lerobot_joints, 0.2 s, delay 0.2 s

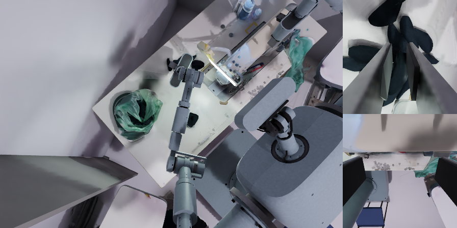R joints -158 -39 -118 -117 95 135 61, 313 -418 313, 0 -1 -100, -2 -100 1, 88. L joints -161 -115 142 -63 -1 74 -77, 553 -104 55, 29 -29 -91, 28 -89 37, 16. Camera 257 237 1312, 12 -12 -99, -69 -73 0
{"right_j1.pos": -158.2, "right_j2.pos": -39.2, "right_j3.pos": -118.1, "right_j4.pos": -116.8, "right_j5.pos": 95.0, "right_j6.pos": 135.2, "right_j7.pos": 60.5, "right_grip.pos": 100, "left_j1.pos": -161.2, "left_j2.pos": -115.2, "left_j3.pos": 142.0, "left_j4.pos": -63.1, "left_j5.pos": -0.8, "left_j6.pos": 74.3, "left_j7.pos": -77.0, "left_grip.pos": 19}

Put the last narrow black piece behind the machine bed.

{"right_j1.pos": -158.2, "right_j2.pos": -39.2, "right_j3.pos": -118.1, "right_j4.pos": -116.8, "right_j5.pos": 95.0, "right_j6.pos": 135.2, "right_j7.pos": 60.5, "right_grip.pos": 100, "left_j1.pos": -161.2, "left_j2.pos": -115.3, "left_j3.pos": 141.8, "left_j4.pos": -63.1, "left_j5.pos": -0.9, "left_j6.pos": 73.7, "left_j7.pos": -81.5, "left_grip.pos": 14}
